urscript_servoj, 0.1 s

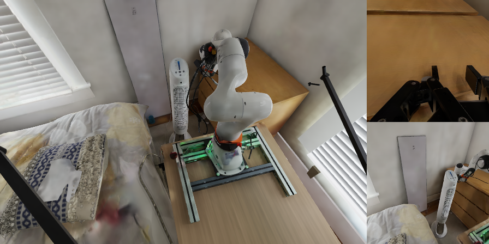R joints -11 70 -8 -71 -51 168 111, 786 -223 37, 43 -38 -82, 89 32 32, 43. Camera -357 301 958, 56 -14 -81, -24 -97 0
servoj([-0.1921, 1.2253, -0.1312, -1.2406, -0.8885, 2.9306, 1.9454])
rq_move(132)

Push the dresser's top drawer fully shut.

servoj([-0.1900, 1.2256, -0.1291, -1.2424, -0.8876, 2.9238, 1.9517])
